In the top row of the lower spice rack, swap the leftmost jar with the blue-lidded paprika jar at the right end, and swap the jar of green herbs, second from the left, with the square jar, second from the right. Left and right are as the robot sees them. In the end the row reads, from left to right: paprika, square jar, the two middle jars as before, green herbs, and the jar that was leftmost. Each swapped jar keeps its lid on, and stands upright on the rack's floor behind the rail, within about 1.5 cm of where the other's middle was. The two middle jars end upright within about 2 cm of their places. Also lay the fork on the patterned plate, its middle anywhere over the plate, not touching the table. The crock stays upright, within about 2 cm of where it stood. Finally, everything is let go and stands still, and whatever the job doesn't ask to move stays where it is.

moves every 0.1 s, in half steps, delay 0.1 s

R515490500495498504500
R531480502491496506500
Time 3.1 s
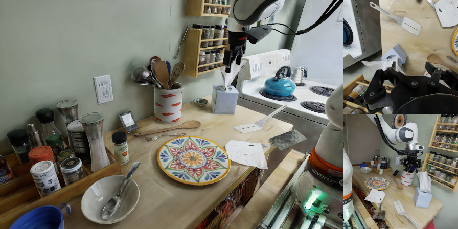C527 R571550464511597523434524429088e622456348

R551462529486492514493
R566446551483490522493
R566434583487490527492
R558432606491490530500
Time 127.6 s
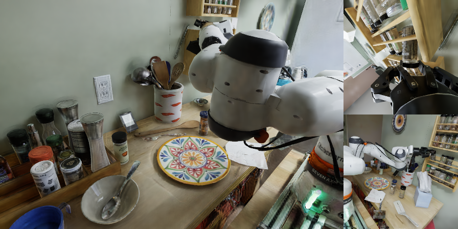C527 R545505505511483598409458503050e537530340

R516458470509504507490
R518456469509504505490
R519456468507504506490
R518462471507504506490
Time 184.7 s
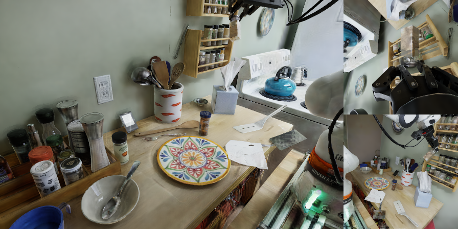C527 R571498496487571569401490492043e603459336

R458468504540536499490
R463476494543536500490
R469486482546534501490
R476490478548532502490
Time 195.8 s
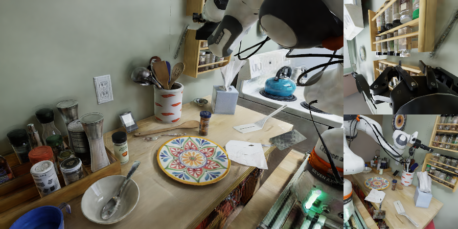C527 R540502501501521598400497502056e560483334

R508518484467496492500
R503526492459492491500
R497532499456488492500
R490534502454484493500
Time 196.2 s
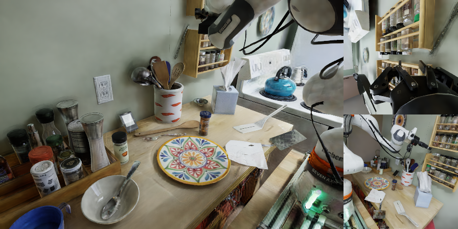C527 R542500496503530595400500503056e568477329

R484534504454482493500
R484534504451478492500
R484536502447476491500
R486538502445470492500
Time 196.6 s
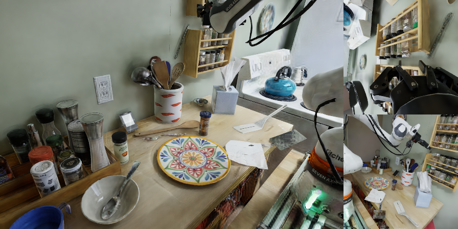C527 R543499494498548588400502497056e584466332

R487542501441466494500
R491550499442460496500
R495556498442458496500
R502562495445454497506
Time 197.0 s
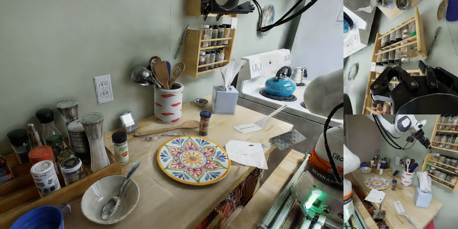C527 R545500493488566574401501483056e599460338

R510564492448452500506
R519570488453448502506
R527576482458446504500
R538586476464442508500
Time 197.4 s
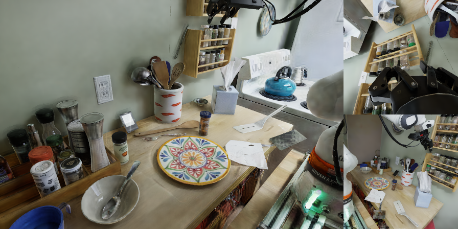C527 R550504491475578558406494467063e606457343

R544592469468442511500
R548602459474440515500
R551612451479440517500
R550622438484440519506
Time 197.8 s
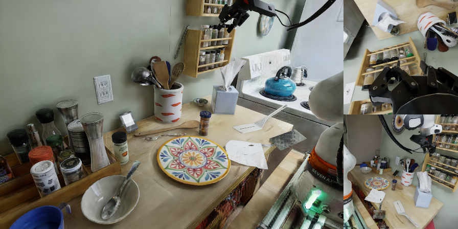C527 R562514487455581537419481444063e612457346

R547626429489442522506
R540628419496442523506
R534630413500442526500e535498516
R522628405505444528500e535500516
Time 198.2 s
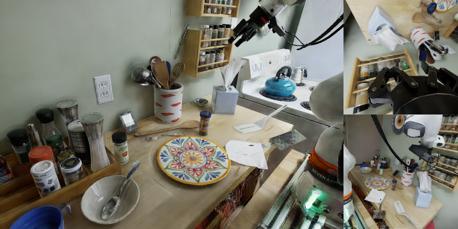C527 R571527480441577524435472429070e616456346

R513628400508446529500
R501626396512448530500
R492624395515448531500
R480620394517450532500
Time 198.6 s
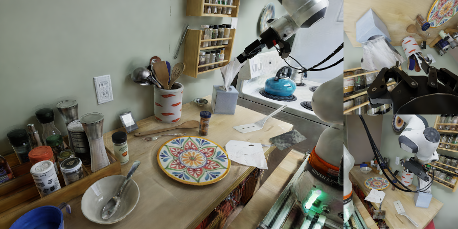C527 R576545465425565511461469413070e621456348

R473616397518452534500
R461614399521454535500
R452610403523456534500
R441606408524458533500
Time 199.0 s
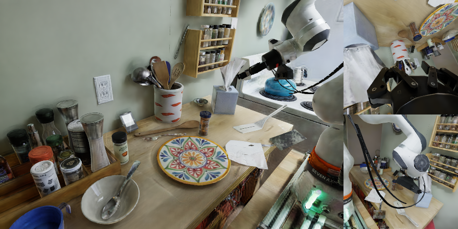C527 R574558453415553501482473405070e622456353

R432604413525458535500
R426594424525462535500
R422588437524464533500
R432574454520470528500
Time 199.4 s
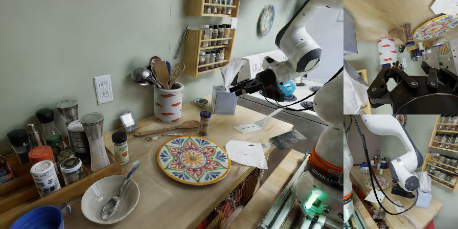C527 R565570441409539491503485401070e619457364

R441562468516476524500
R461542484511482517500
R474524494506488510500
R484514498503492507500
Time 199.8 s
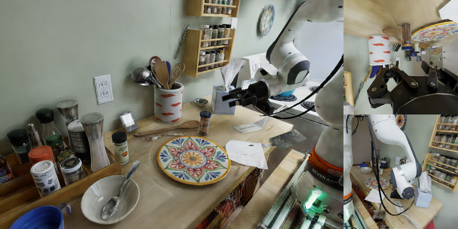C527 R558578436406532485514494401070e615459376

R486506497500494506500
R487506495500494506500
R486506493500494506500
R489510494500494504500
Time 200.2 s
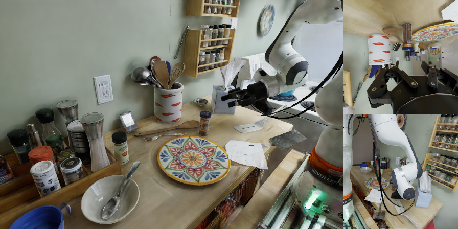C527 R557578436406530484515495401070e614460378

R492510497
R497508499
hold
R503498503
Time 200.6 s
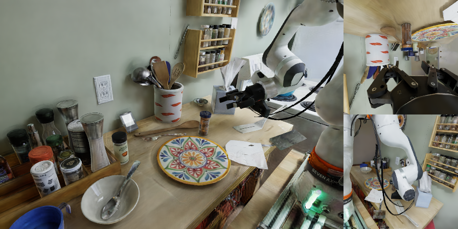C527 R556580436406529482518495402070e613461381

R503496503
R503494501
R502496499
R501496497
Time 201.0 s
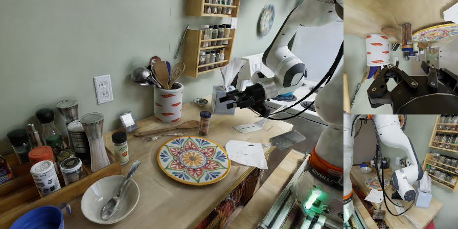C527 R556580436406529482517495402070e613461382

R500496496
R500496496
R500496496
R500496496
R500496496
R500496496
R500498496
R500498496
R500500496
R500500496
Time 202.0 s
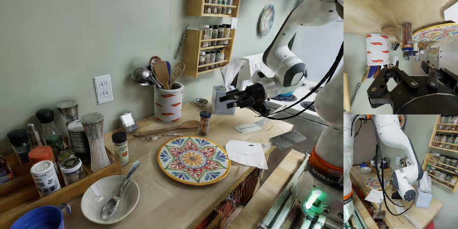C527 R556579436406528482517496402070e613461381

hold
hold
hold
hold
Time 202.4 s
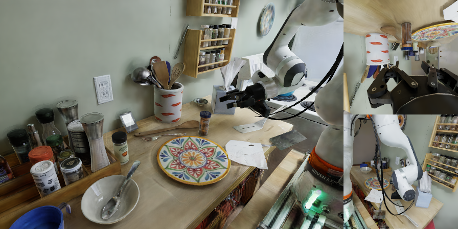C527 R556579436406528482517496402070e613461381

hold
R488510498
R477518496
R458532491499496498500
R442544491501494497500
R432556491
R427564491
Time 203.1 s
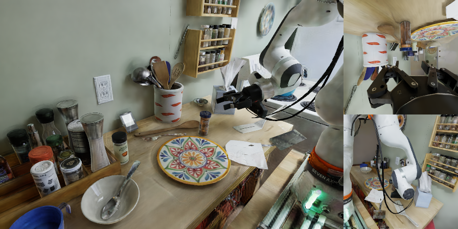C527 R551580433406528480519495402070e612461381

R433564495
R443560497
R454552504
R460546508
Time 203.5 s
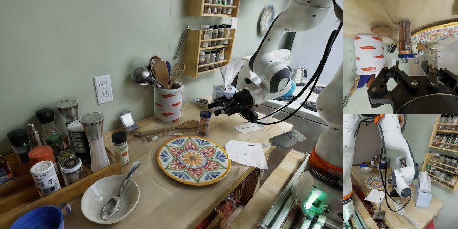C527 R542586430407529478521494402070e608463385

R470538512
R480532515
R486526514
R489524515
